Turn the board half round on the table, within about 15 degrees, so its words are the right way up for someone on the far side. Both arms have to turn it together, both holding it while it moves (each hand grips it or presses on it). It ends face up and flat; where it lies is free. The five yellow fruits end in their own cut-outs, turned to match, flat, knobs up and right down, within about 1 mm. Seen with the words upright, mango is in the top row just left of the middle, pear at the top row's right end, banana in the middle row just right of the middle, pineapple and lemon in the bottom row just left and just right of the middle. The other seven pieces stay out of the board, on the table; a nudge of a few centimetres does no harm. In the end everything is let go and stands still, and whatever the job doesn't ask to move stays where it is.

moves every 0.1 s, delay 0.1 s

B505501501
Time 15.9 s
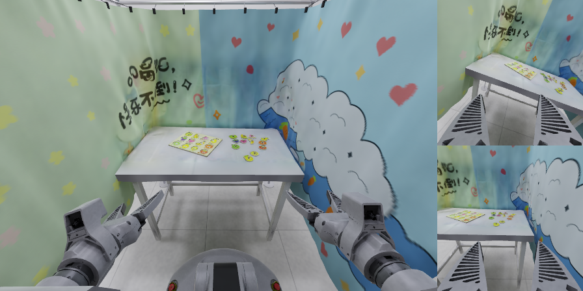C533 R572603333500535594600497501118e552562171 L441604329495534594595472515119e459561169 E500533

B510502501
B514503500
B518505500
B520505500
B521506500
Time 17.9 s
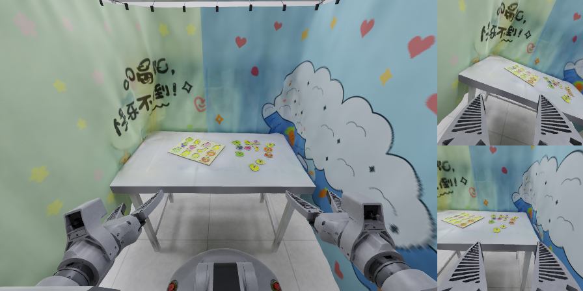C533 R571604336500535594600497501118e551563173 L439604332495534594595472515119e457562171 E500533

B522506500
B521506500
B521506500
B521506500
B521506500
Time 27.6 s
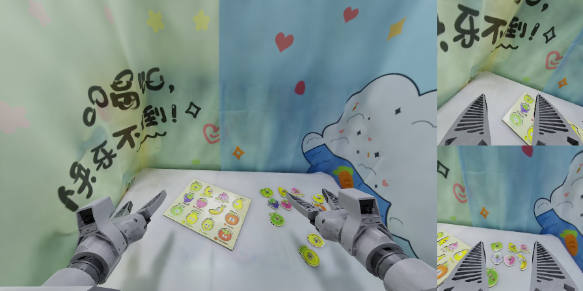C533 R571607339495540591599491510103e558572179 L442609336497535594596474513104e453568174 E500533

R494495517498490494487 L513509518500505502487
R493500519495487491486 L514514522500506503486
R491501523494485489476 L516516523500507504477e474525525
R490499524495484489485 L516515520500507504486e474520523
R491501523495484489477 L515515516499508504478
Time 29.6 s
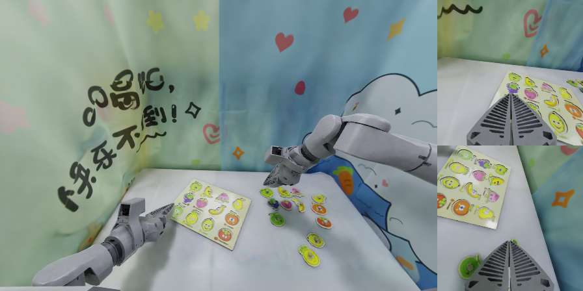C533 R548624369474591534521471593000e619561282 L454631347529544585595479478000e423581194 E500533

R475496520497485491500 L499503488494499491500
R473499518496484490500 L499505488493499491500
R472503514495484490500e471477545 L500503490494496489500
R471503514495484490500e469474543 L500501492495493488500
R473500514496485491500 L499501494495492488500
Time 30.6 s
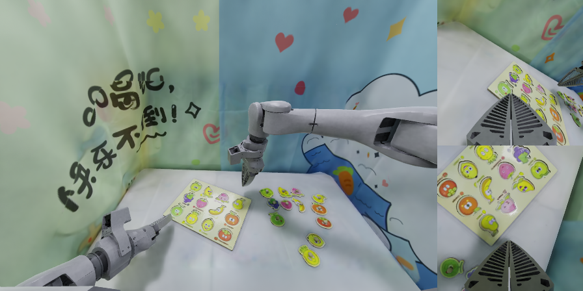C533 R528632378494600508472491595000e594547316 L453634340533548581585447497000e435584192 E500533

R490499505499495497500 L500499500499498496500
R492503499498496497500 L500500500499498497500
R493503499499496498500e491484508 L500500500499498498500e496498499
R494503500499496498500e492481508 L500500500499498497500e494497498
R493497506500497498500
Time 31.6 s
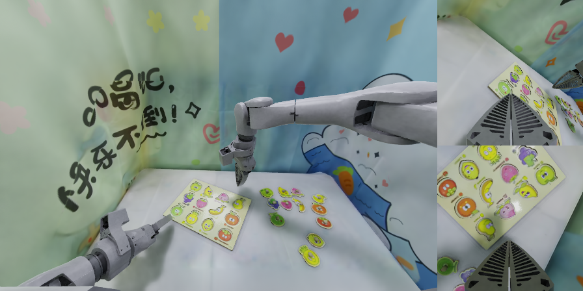C533 R523633379500600505463495593000e586539322 L453634339533548581581441503000e436585193 E500533

hold
hold
hold
hold
hold
hold
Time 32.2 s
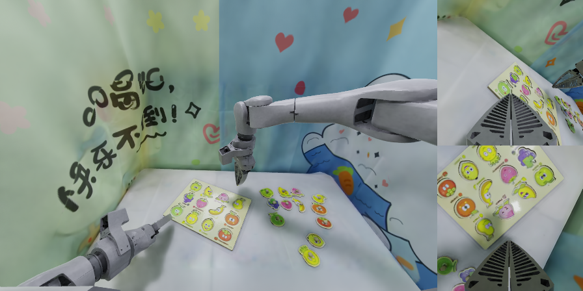C533 R522633380499600505462495592000e585538322 L453634339532548581581441503000e437585193 E500533

hold
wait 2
R500502500 L500502500498498496500
R500504500 L500503500496496492500
R500506499 L500505501494494488500
R500508498e498490502 L501504501493493486500e508509510
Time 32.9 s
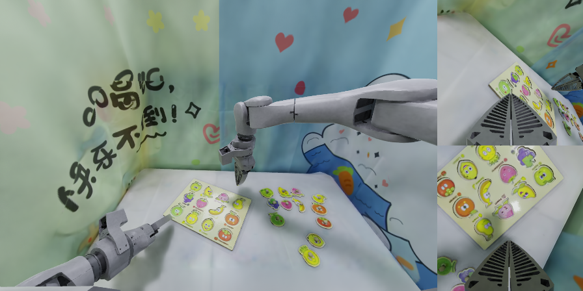C533 R522633380499600506462495592000e585537322 L452634339533549581576435508000e439587195 E500533

R500509497e497487503 L502503502493493486500e505508510
R499500504 L498507500492493487500
R499501503 L500506501493493486500
R500504500 L502504502493493486500e505506509
R500505499e497494502 L501504502493493486500e493501501
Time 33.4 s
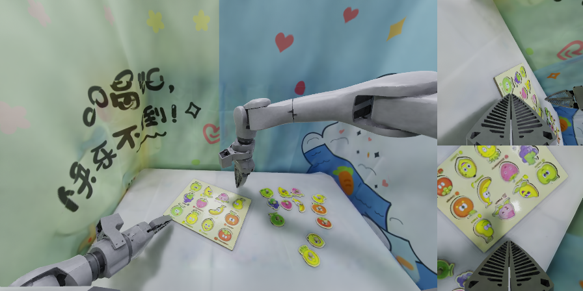C533 R522636379499600505462495592000e585535323 L453636339536550579556421525000e446592201 E500533

R500506498e496493502 L496508500492492487500
R499502503 L497509499492492487500
R499503502 L498507501492492486500e481493493
R500508500 L498510501494494490500e475491490
R500511499 L494517497495496495500
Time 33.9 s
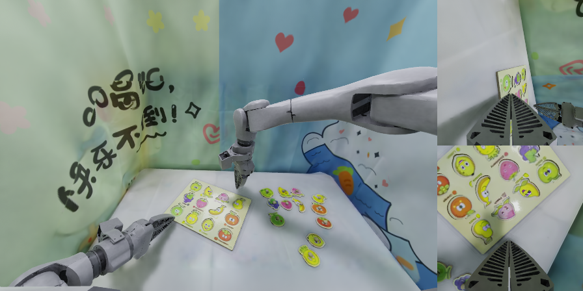C533 R522639380499600506462495592000e584533323 L454637340539550577531414540000e442592201 E500533

R501510498e496499501 L497511497497498497500
R501508498e496497501 L499507499e487494495
R499503502 L500508500e486493495
R499503501 L497510498
R499505499 L498508499
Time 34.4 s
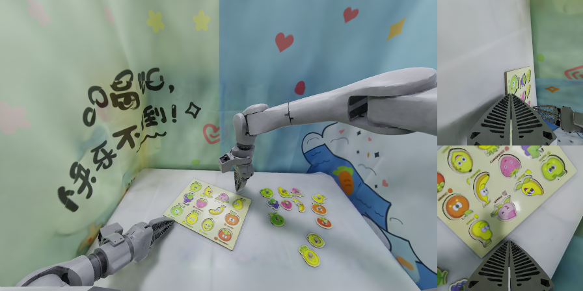C533 R522642379499600505462495592000e583533323 L453641339539551577527414543000e435589198 E500533

R499506497 L499507500
R500506496 L500505502
R500504495 L501503504
R500503495 L501502503e495499500
R500503496 L499503501e495498499
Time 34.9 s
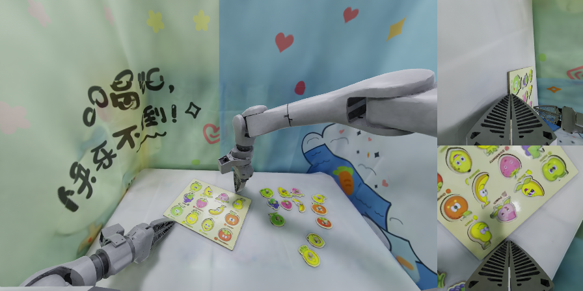C533 R521643379499600506462494592000e583534323 L454643340539551576527414544000e435589199 E500533

R501503497 L497503499
R501502497 L498503500
R501502497 L498503500
R501502497 L498502500
R501502498
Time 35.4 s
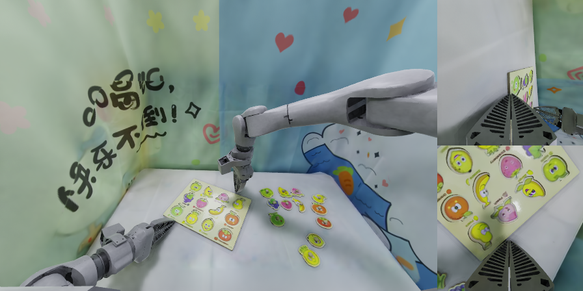C533 R521644379499600506462495592000e583534323 L453643340539551577527414544000e434589199 E500533

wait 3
R499500499 L501501501
R499500498 L501501502
R499500497 L500500504
R501500496499500500500 L499500506
R502500494 L498499508501499500500
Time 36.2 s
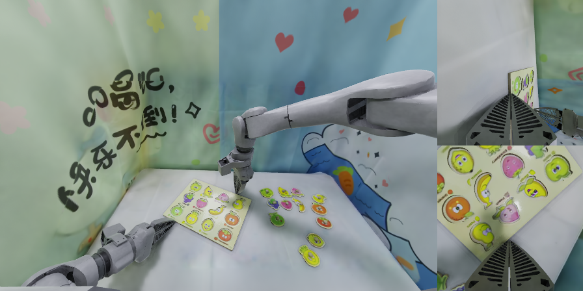C533 R522644378499600505462495592000e584534323 L454644341539552576527415544000e434589199 E500533

R503500491498500499500 L497499509
R504500488 L497499510
R505499486497500499500 L497499510500499500500
R504499486497500499500 L497499510
R504499486 L498498510
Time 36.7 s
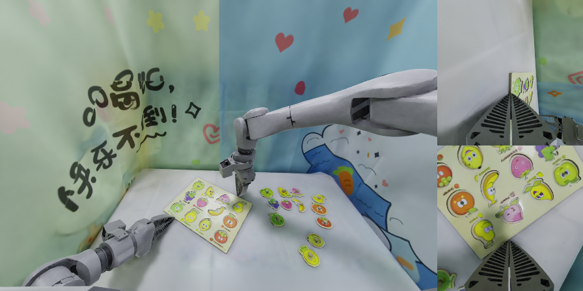C533 R523644373501600503463498593000e585534323 L452644345537552577527414544000e433591202 E500533

R504499485 L498498510501499500500
R504499486 L499498509
R504498487 L500498509501500501500
R504498487e508493498 L500498509
R503498486 L499498509501501501500
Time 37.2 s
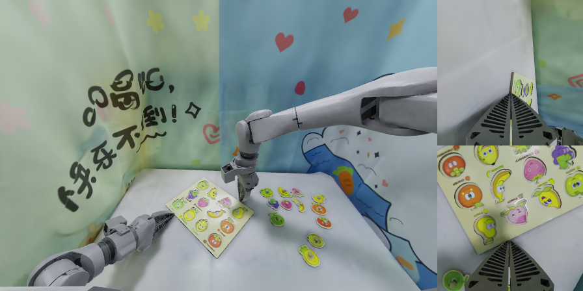C533 R525645366501600501463499593000e589533322 L451643349536551578527414544000e433593205 E500533

R503497487 L499499509
R503498487 L501499509501501502500
R503498487 L501498508501502502500
R502498485 L501498508
R502498486 L502498508501502501500
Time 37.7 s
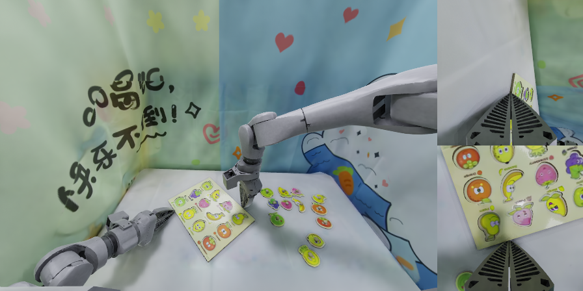C533 R527645359501600501463499593000e592532320 L450644352536552578530415543000e431594208 E500533

R501499486 L504498508502503502500
R501498486 L504499507502503502500
R500498485 L505499507501503501500
R499498486 L505499507501503501500
R498498487 L505499507501503502500
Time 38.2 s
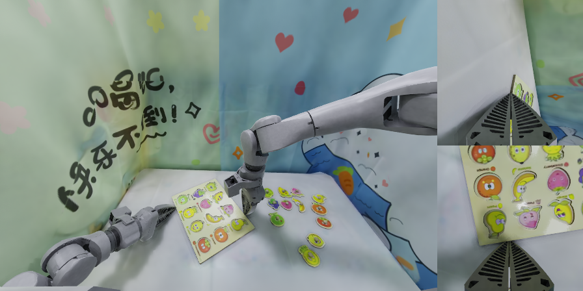C533 R528645351502600501463500593000e595532319 L451643356537551578533415540000e429595212 E500533

R497498486 L505499506501502502500
R497498486 L506499506501502502500
R497498486 L506499506501503502500
R496498486 L506499507501503502500
R496499486 L507499507501503501500
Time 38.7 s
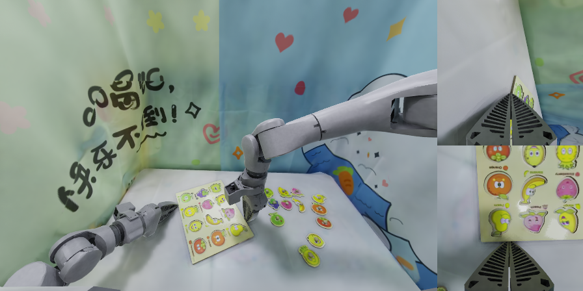C533 R528645343502600501463499593000e596532318 L453643359538551577537415538000e428596215 E500533

R496499487 L507499507501503501500
R495498487 L507500507501503502500
R495498487 L508500507501503502500
R495499487 L508499506501503501500
R494499488 L508499507501503501500
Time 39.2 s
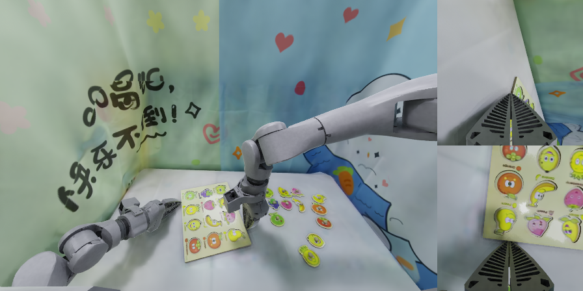C533 R527644336502600501463499593000e596534318 L455643363539551577540416536000e426597219 E500533

R494499488 L509500507501504501500
R493499489 L509500507501504501500
R492499489e494497504 L509500507500503501500
R492499490e493495504 L509499508500503501500
R492498494 L509499508500503501500
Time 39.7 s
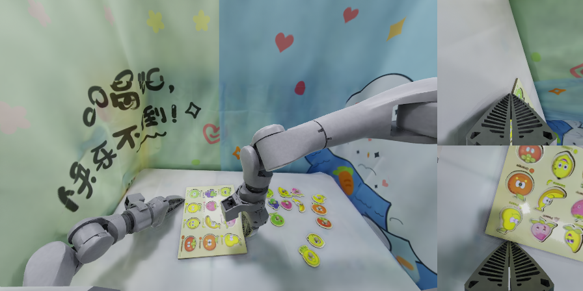C533 R525645330501600500463500593000e595536318 L458643366542551575543416533000e425599224 E500533

R492498494 L509500508500503500500
R491498493 L509500508500503500500
R491499492e492496504 L510499508500503500500
R490499492e491494505 L510499508500503500500
R490498496 L510500507501503500500
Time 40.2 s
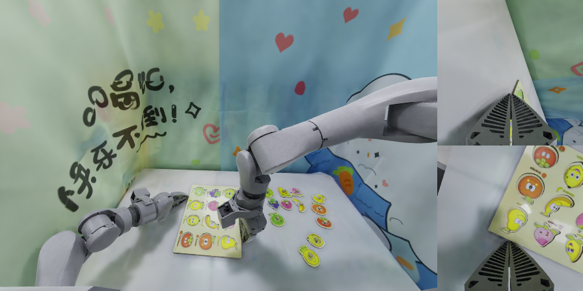C533 R522645325502600500463500593000e591536320 L462643371545551574544416532000e424600229 E500533

R490498497 L511500507501503500500e495500510
R493498499 L508500504
R492499498e493488505 L506500503
R491498498e491485506 L506500504
R490497502 L506500505500501500500
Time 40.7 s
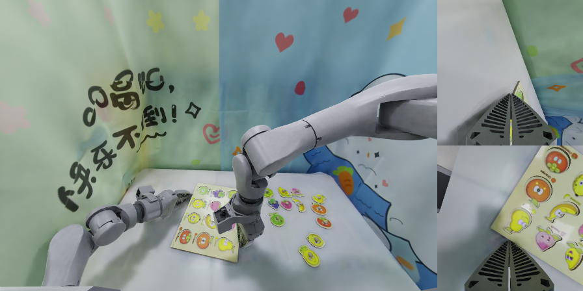C533 R520645322502600500463501593000e588535322 L466643373547550573545415529000e423600232 E500533

R493498503 L504500503
R494498502e494487503 L504500502
R493498500e492484504 L505500503
R491497503 L506500504
R491498503 L505500504
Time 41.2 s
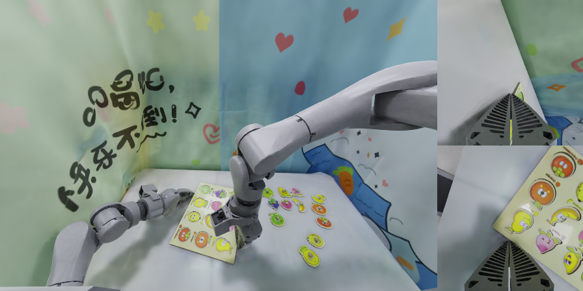C533 R518645320502600500463500593000e585531323 L468643375547550573545415529000e423600234 E500533

R494498503 L504500502
R495498503e497490502 L502500501
R496498503e498490501
R496498505
R497499505
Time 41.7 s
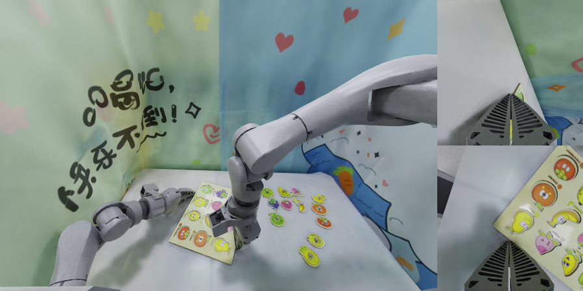C533 R517645320502600501463500593000e583529324 L469643376547550573545415529000e423600235 E500533

R497499504
R497499504
R498499503
R498499502
R499500502
R499500502
R499500502
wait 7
R501500501 L499500500
R503500500 L497500500
R505496499e502481500 L496496501
R506493497e501474500 L494493501
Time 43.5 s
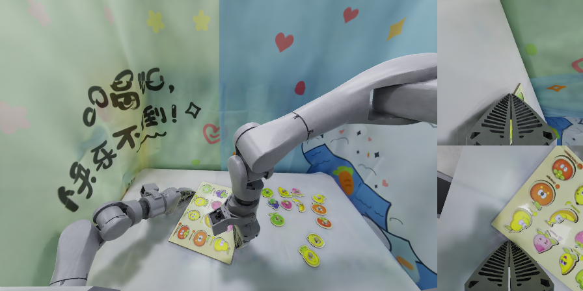C533 R517644321501600501463499593000e583527324 L468643376547550572545415529000e423600235 E500533

R504487511500499500500 L493487491499499499500
R504485522500498500500 L494484479499498498500
R505488531 L495490470499498499500
R505492534501500500500 L495495466498498499500
R505495532 L495497468498498498500
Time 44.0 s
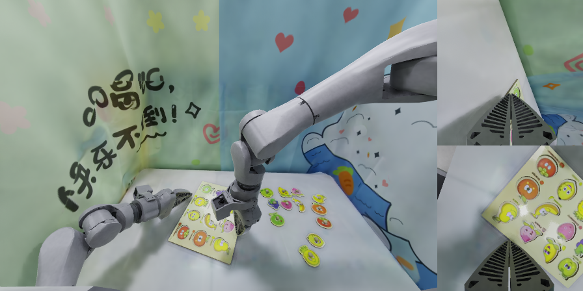C533 R518639331500600503461497592000e585516323 L466638368547550572543415532000e424599228 E500533

R505496531500500500500 L494499468499498498500
R505497533 L494499466499498499500
R504498531500499500500 L496498467
R504499530 L496498467499499498500
R505499531 L496499466499498498500
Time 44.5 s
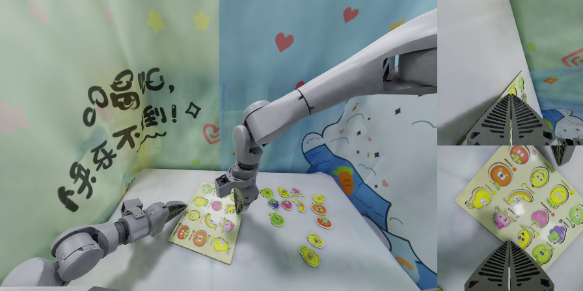C533 R519637349499600505460495591000e586513322 L463637352546551573540415534000e427595212 E500533

R505500531500500499500 L496500467
R504501531e498509502 L496500467499499499500e501480468
R504502530500499500500e498512502 L495501466498498498500e500478468
R502503527 L493502468498498499500
R503503527 L493501468498497498500
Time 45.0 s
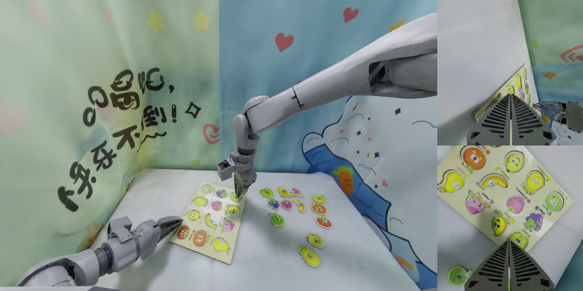C533 R521636367499600507458493591000e584514323 L462637336546551573536414537000e429586197 E500533

R505505529499500500500 L495502466498498498500
R504506525 L496503470
R504507519500499500500 L496503474499498499500e502477478
R503508515 L496503479499497498500e501478480
R503508511 L495504482498497498500
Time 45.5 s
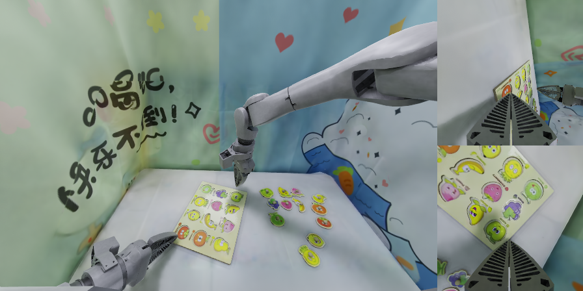C533 R522637383498600509457491590000e581518324 L460637323545551573532414539000e432577186 E500533

R502511506 L496506488
R502513501499500499500 L496508493
R502513498e500514500 L497508494
R502511497e501512500 L498506496e496495497
R501510494 L498506498e494496498
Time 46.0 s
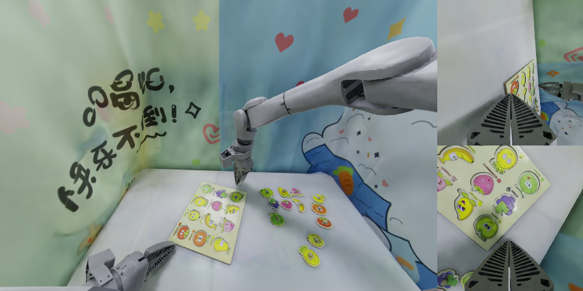C533 R522640388499599510456491589000e579523325 L460641318545551574530414541000e434574183 E500533

R502509494 L497506500
R501508494 L498504502
R500507495 L498503503
R500506494 L498502505
R500505493 L498501506
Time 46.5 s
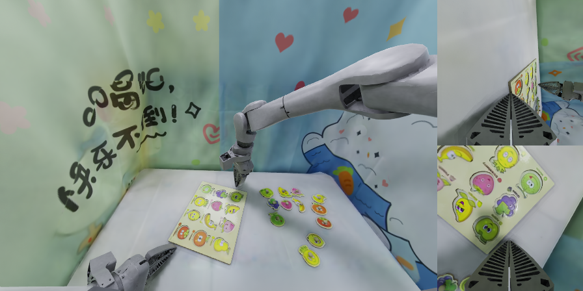C533 R522643387499600509457491590000e579525325 L460643317545551573530414542000e432573183 E500533

R501504493 L498499505
R501504493 L497499503
R501504494 L497499502
R501503494 L498499502
R501503494 L498499502
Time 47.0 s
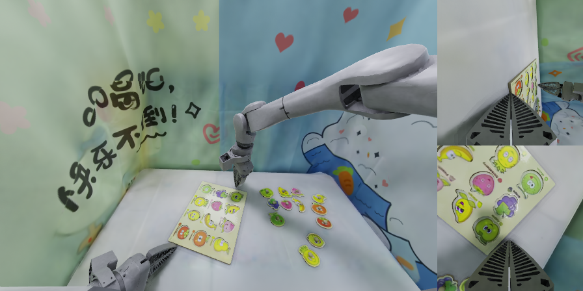C533 R522643386499600510457491590000e579525325 L460644318545551573530414541000e432574183 E500533

R501503496 L498499502
R501502497 L499499501
R500501498
hold
R500500498 L500500502
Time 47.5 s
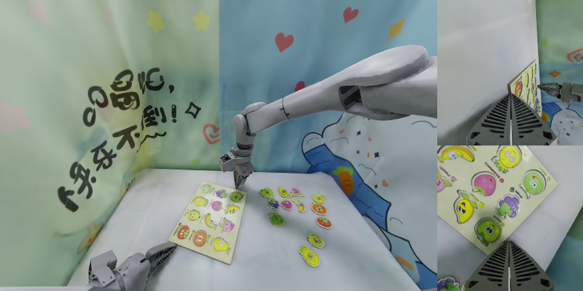C533 R522644385499600509457492590000e579525325 L460643319544551574530414541000e432574183 E500533

R499500498 L500500502
R501500496 L499500504499499500500
R502500496 L498501505
R504499495499499500500 L497500508500498500500
R506499493 L495499509
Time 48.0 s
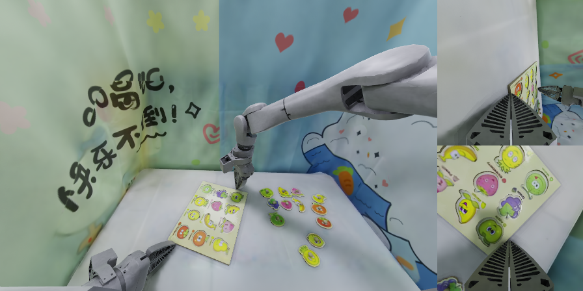C533 R523644384499600508457492590000e580525325 L459644320543552574530415542000e432575184 E500533

R508500490498499500500 L494499510500497499500
R508500489497499499500 L493499512500497499500
R508499488 L493499512500497499500
R507499489498500500500 L493500512500497500500
R507499489498500500500 L494500511
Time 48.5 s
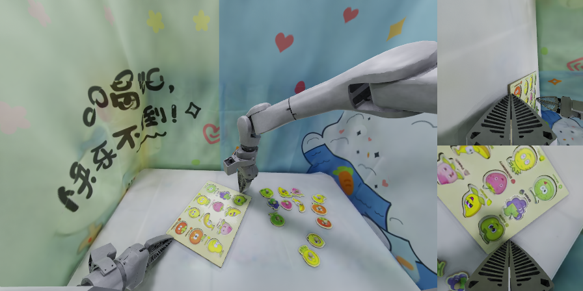C533 R527644379500600505457496590000e583523324 L455643325540552576528414544000e432577186 E500533

R507499489498500499500 L494500511500498500500
R507499487497499499500 L494499511501498500500
R507499486 L494500510501498500500
R506499486 L494500510
R505499487 L494500511500498500500
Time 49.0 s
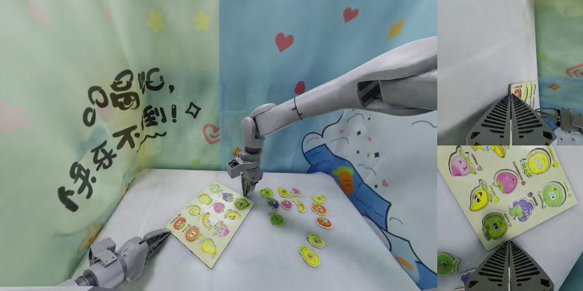C533 R531644373501600501456499590000e586522323 L452643331537551578527414544000e432580189 E500533

R505499488 L495500511
R505499488 L495500511501499501500
R504498488e511500495 L496500511
R504498487e511501495 L496500511500499501500
R503499487 L497500511
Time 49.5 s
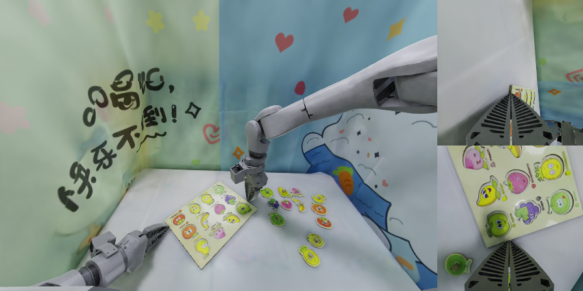C533 R534644367501600501456500590000e591520321 L449643336534551579528414544000e431583192 E500533

R502499487 L498499512501500501500
R502498488 L499499512
R502498487 L499500512501501501500
R501499486 L499501512501500502500
R501499487 L499501512
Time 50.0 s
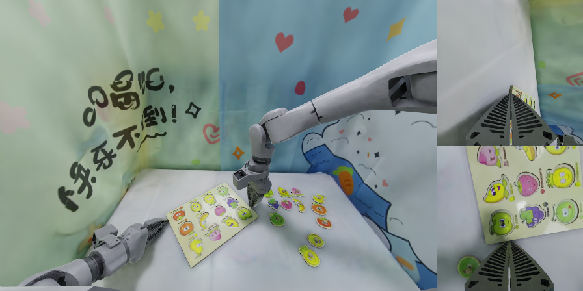C533 R535645359501600501456500590000e595520319 L447643341533551579529415543000e429586196 E500533

R501499487 L500500512501501501500e494504509
R501498487 L500500512
R501498487 L500500512501501502500
R501499487 L501500512
R500499487 L501500511501501501500
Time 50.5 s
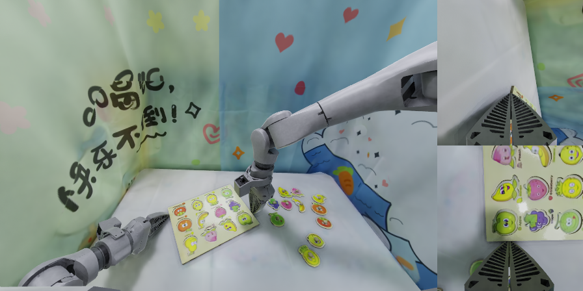C533 R535644352501600501456500590000e597519318 L446643347532551580532415541000e427588201 E500533

R500499487 L501501511500501501500
R499499487 L502501512500501502500
R499499488 L503501513
R498498488e505505497 L503501512501501501500
R497498488e505505497 L503501512501502501500
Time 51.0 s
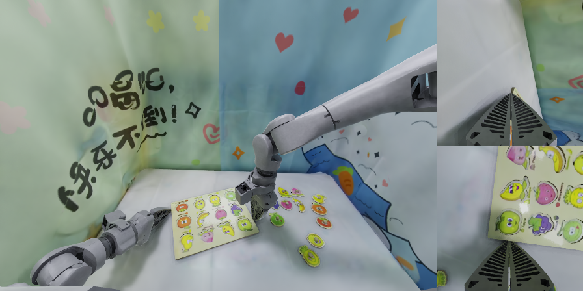C533 R536645345501600501456500590000e599519317 L447643353532551580535415540000e426591206 E500533

R497500487 L503500512
R496500488 L504500512500502502500
R495499488 L505501512
R494499488 L506501512501502501500
R493499488 L506501512
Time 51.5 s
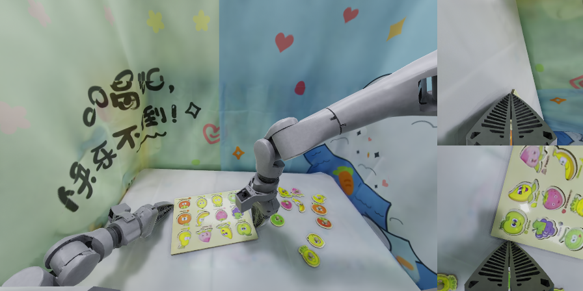C533 R535644338502600501457500590000e600520316 L448643359532551580538416539000e424594211 E500533

R493499488 L507501512500503501500
R493499489 L507500512500503501500
R493499489 L508500512500503500500
R493499489 L509501511500503500500
R492499489 L510501511500503500500
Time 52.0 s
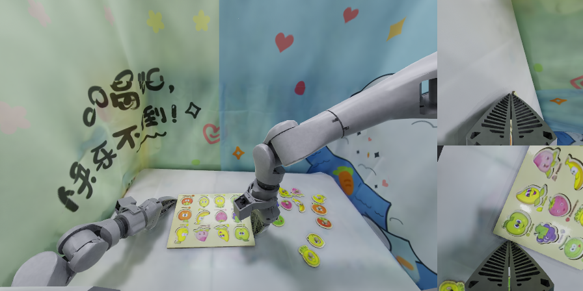C533 R533644332502600501457500590000e600522316 L450643366534551579540416537000e422596218 E500533

R491500489 L510501510500504500500
R491500490 L510501510500504500500
R491500491 L511501509499504500500
R492500492 L510500507499504500500
R493500494 L509500506500503500500
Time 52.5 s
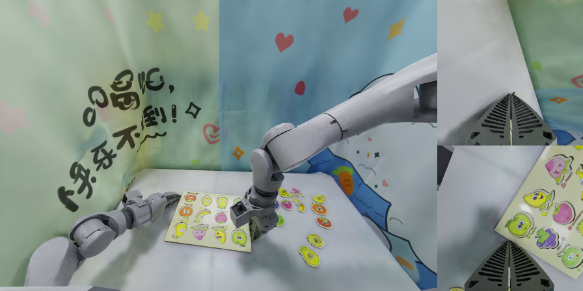C533 R530644327502600501457500590000e598524318 L454643371537551578541416535000e420597225 E500533

R495499497 L507500502
R495499498 L506501501500502500500
R494499497e494494503 L506501502
R493499497e493493504 L507501503500503500500
R494499499 L507502503500503500500
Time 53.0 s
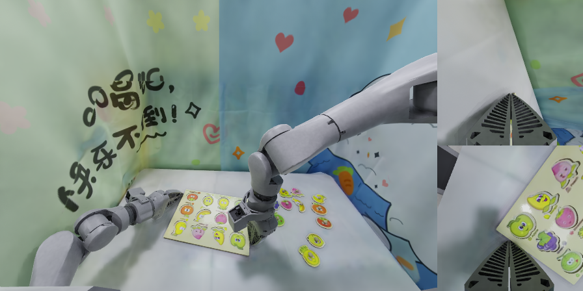C533 R529644324502600500457500590000e596525318 L456643373539550577542416534000e420598228 E500533

R494499500 L507501502
R495499501 L506501500
R496499502 L504502499
R496499502 L503502498
R496499502 L503502498
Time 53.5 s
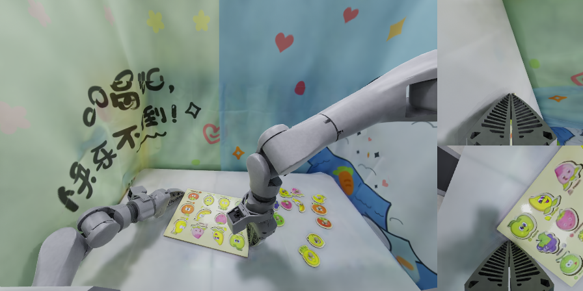C533 R528644323502600501457500590000e595524319 L457643375540550577543416533000e419598230 E500533

R497499502 L503502498
R497499502 L503502498
R497499502 L503502498
R498499502 L503501498
R498499502 L503501498
R498499502 L503501498
R498500502 L503501498
R498500502 L503501498
R498500502 L503501498
R498500502 L503501498
R498500502 L503501498
R498500502 L503501498
R500500501 L501501499
R502500501 L499501499
R504496500 L497497500
R506493499 L496493501
R507486498e503481498 L495484488500498500500
R506481497e501476498 L493476474500496500500
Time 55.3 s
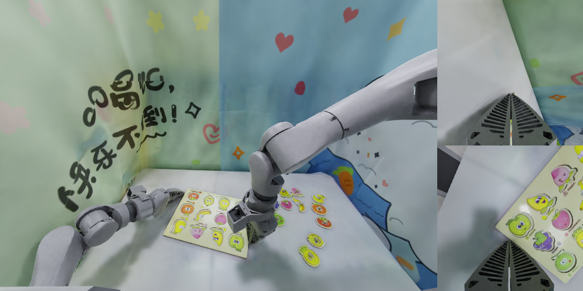C533 R528642323500600502456498590000e597522318 L456641374541551576543416533000e419597229 E500533

R510483504499501499534 L494482465500496499500
R516489507499502499534 L493491463499496500500
R520491508499502499525 L494494462499496500500
R514494505500502499505 L495496474
R519496508 L495497474
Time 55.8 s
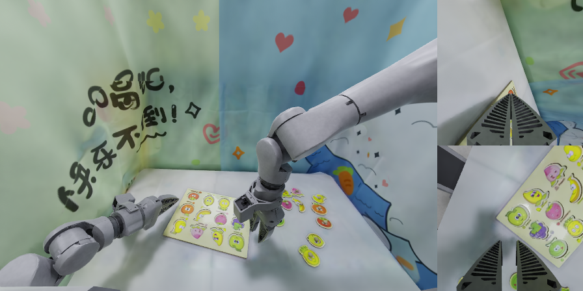C533 R532636326500600502457499590032e601514315 L454634358537551578542416535000e423593212 E500533

R529499513 L493494469500497499500
R533498517499502499500 L495495462
R522497514 L497498472
R522497513 L497499472499498500500
R528499515499502499500 L495497468
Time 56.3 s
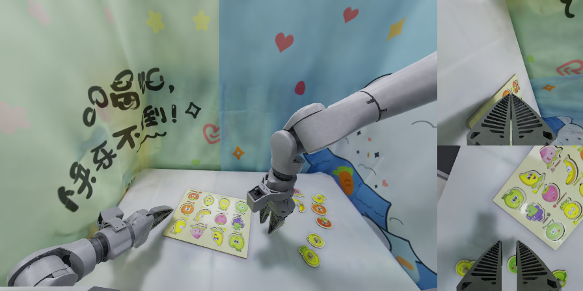C533 R542635333500600502458498591032e608510309 L452632344535550579540416536000e427586198 E500533

R532499518 L494498461499497500500
R523499513 L496500472
R523499512 L496500472499497500500
R529500515499502500500 L494498467500496500500
R533499518499503500500e515504483 L494499461499495500500
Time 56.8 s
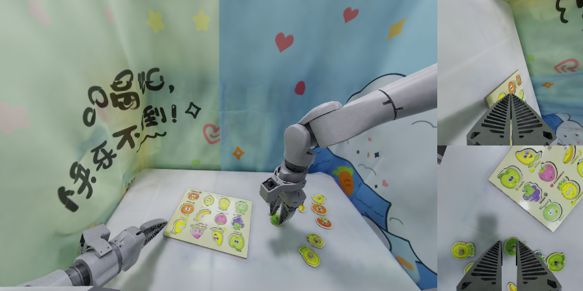C533 R554635341501600502459499591032e614508302 L451630330532550580539416537000e434576185 E500533

R522499512 L495501473499496500500e509468476
R524501510 L497501488e494480487
R531502513 L496501497
R534500518499502499500 L497500500
R534500518499503499500 L497499501
